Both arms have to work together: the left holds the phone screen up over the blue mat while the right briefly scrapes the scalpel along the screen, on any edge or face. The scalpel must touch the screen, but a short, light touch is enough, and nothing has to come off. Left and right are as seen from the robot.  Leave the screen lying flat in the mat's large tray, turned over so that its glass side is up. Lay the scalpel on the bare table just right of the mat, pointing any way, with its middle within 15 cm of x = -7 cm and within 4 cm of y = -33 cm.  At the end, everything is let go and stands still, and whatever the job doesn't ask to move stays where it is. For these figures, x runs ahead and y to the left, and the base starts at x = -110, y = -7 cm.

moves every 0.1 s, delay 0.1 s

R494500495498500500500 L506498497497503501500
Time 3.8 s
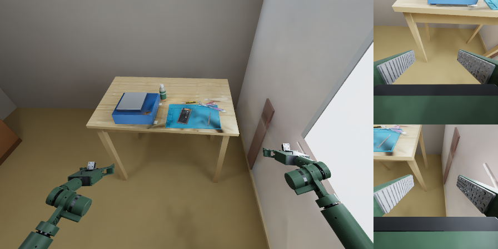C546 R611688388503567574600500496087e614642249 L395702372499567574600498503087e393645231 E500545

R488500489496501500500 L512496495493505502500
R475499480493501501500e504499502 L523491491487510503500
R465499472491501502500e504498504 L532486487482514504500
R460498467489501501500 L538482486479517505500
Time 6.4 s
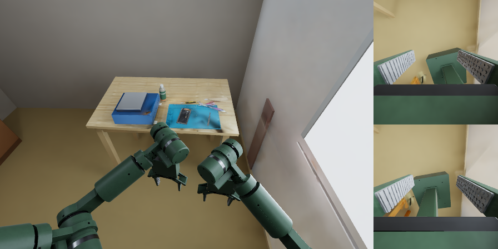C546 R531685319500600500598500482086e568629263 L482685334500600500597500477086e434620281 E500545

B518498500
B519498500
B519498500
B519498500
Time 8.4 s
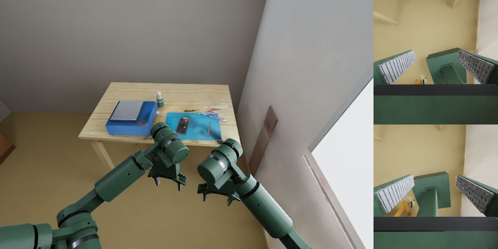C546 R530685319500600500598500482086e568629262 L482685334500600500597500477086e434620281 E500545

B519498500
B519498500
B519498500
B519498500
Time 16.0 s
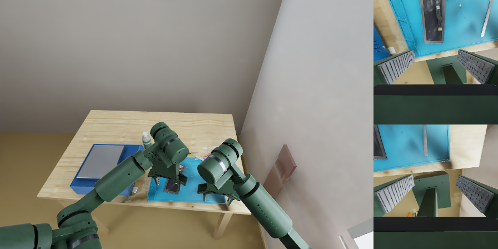C546 R530685319500600500598500482086e568629262 L482685334500600500597500477086e434620281 E500545

B519498500
B519498500
B519498500
B519498500
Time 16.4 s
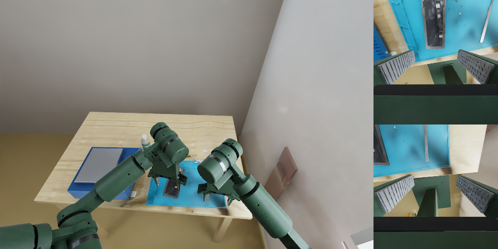C546 R530685319500600500598500482086e568629262 L482685334500600500597500477086e434620281 E500545

B519498500
B519497500
B519497500
B519497500
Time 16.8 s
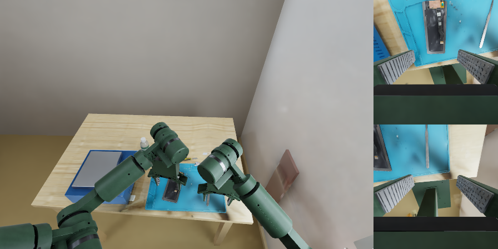C546 R530685319500600500598500482086e568629262 L482685334500600500597500477086e434620281 E500545

B519498500
B519498500
B519498500
B519498500
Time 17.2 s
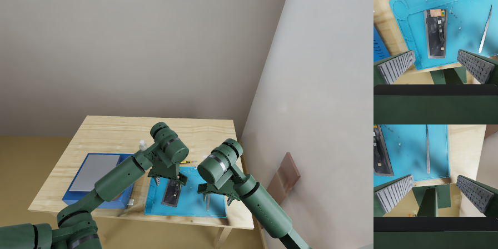C546 R530685319500600500598500482086e568629262 L482685334500600500597500477086e434620281 E500545

B519498500
B519498500
B519497500
B519497500
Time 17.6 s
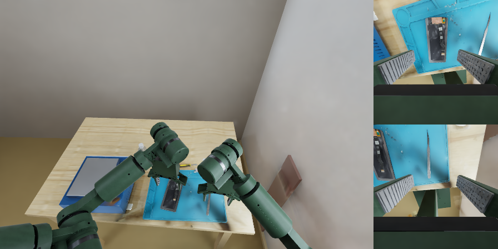C546 R530685319500600500598500482086e568629262 L482685334500600500597500477086e434620281 E500545

B519497500
B519498500
B519498500
B514498500
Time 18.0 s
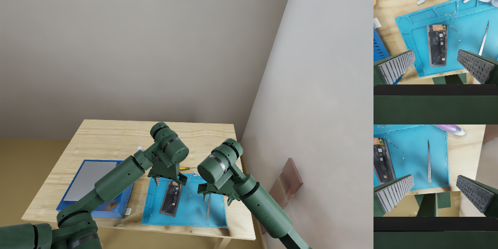C546 R530685319500600500598500482086e568629262 L482685334500600500597500477086e434620281 E500545

B509499500
hold
hold
hold
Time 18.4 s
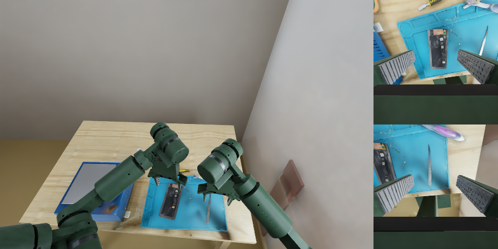C546 R530685319500600500598500482086e568629262 L482685334500600500597500477086e434620281 E500545

hold
R499505501499501500460 L500506501
R498510501499501500460 L501512501
R495518502500500499460 L502522501499499500500
R492526503500500499460e508502504 L503530501
R492531504500501500479e510503505 L503535501500498500500e493502503
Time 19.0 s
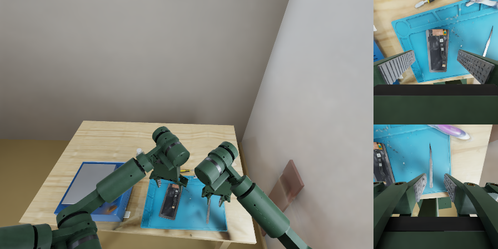C546 R529689320500600500598500482039e568629262 L483690335500600500597500477086e434620281 E500545

R495533505500501500492 L504538501e494500504
R496528502 L501531502
R497522501 L501524501
R498513500 L500515500
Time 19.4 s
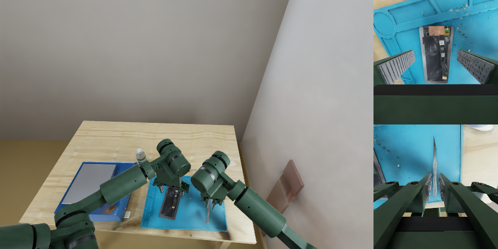C546 R526703322500600500598500481016e571630264 L484706336500600500598500479086e432621282 E500545

R500507499e506500505 L499508499
R500504500e506500506 L500504500
R502501501 Le498498504
Le498498504
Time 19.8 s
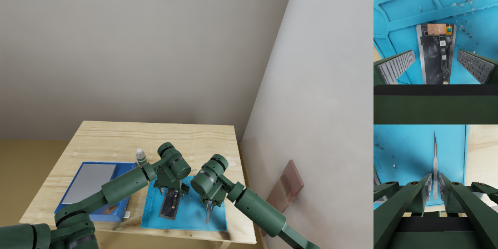C546 R525706322500600500598500481016e572630265 L484709336500600500598500479086e432621282 E500545

hold
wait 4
R500501500 L500501499
R500502500
R500503500 L500502500
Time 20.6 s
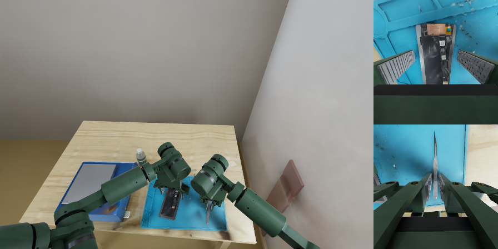C546 R526706322500600500598500481016e572630265 L484709336500600500598500479086e431620282 E500545

R500503500 L500502500
R500502500 L500502499
R500502500e505499506 L500502499
R500502500e506499506 Le496498505
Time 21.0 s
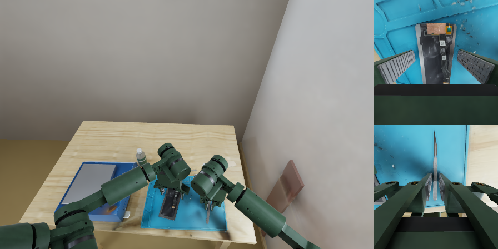C546 R526707322500600500598500481016e572630264 L484710336500600500598500479086e431620282 E500545

R501501501 Le496498505
hold
R500501501500500500491 L500501500500500500484
R500501501500500500491 L500501500500500500484
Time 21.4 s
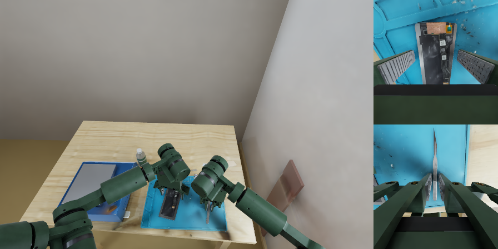C546 R525708321500600500598500481014e574630266 L484710336500600500598500479085e430620283 E500545

R500500500500500500494 L500500499500500500488
L501499499
hold
hold
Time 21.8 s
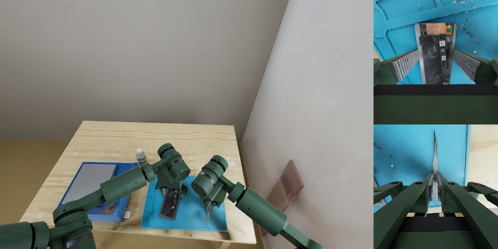C546 R526708322500600500598500481008e574630266 L484710335500600500598500479074e430620283 E500545

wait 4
R500497500 L500498500
R500494500 L500495500
R501484500500498500500 L500486501500500499500
R502474499501497500500 L501478501500499497500
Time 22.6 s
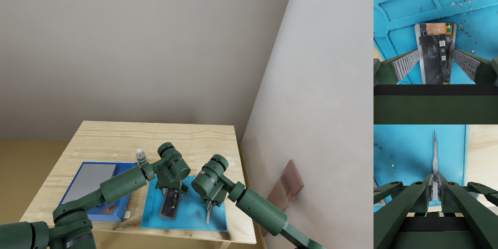C546 R526705321500600499598500481008e574630266 L484708335501600500598499479074e430621283 E500545

R500468496502491500500 L504473503499499491500
R499466493502486501500 L506471504498499486500
R498468491503482501500e508501504 L507474506498498480500
R496470490504478501500e510502504 L509477507497497476500
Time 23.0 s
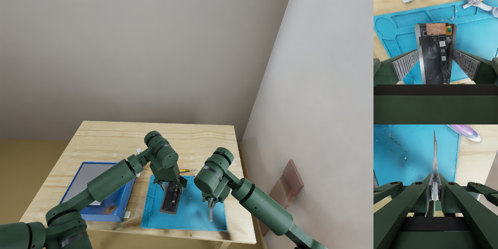C546 R526692319500600502600500497008e575630267 L487696337518598498597482481074e424624282 E500545

R496471490505477501500 L508478507497497475500
R496471489504478501500 L509478508498497474500
R496471488504478501500 L508479507497497474500
R496471489504477501500 L508478507497497474500
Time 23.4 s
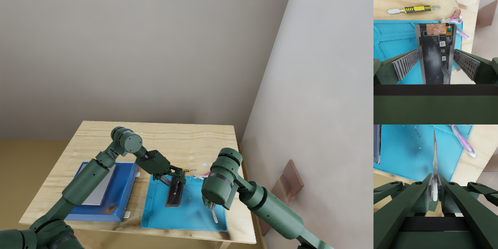C546 R524679314497600507595501531008e577630268 L492686340554584496583446486074e414630278 E500545

R494472491504480501500 L509478508497497474500
R491473493503484501500 L509478508497497474500
R488478495502489500500 L508477508497497475500
R486481498502494500500 L508477508497497475500
